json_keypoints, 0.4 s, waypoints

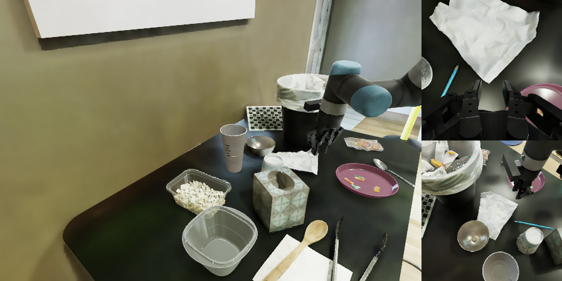R 461 -186 112, 11 -6 -99, -44 -90 0, 32. Camera 207 598 553, 63 -62 -47, -71 -70 -4
{"arm": {"points": [447.8, -179.1, 230.8, 472.8, -162.6, 111.7, 449.8, -209.1, 111.8]}}

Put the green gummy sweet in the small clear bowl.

{"arm": {"points": [327.3, -195.8, 201.8, 335.6, -171.5, 81.7, 317.1, -220.1, 81.9]}}
